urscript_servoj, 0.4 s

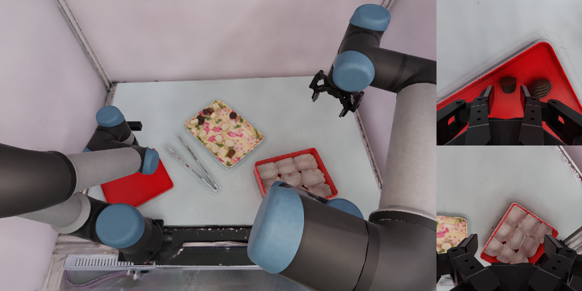R joints -205 -116 117 -89 -90 19, 326 -311 312, -3 1 -100, -69 -72 1, 85. L joints -196 -96 151 -145 -90 -14, 302 362 36, -1 0 -100, -3 -100 0, 35. Camera -189 2 960, 51 3 -86, -1 -100 -4
servoj([-3.5798, -2.0268, 2.0383, -1.5506, -1.5732, 0.3266]) # right
rq_move(0) # right
servoj([-3.4128, -1.6732, 2.6379, -2.5262, -1.5733, -0.2357]) # left
rq_move(149) # left

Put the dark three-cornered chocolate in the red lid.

servoj([-3.5304, -1.7732, 2.5203, -2.3152, -1.5707, -0.2653]) # left
rq_move(119) # left
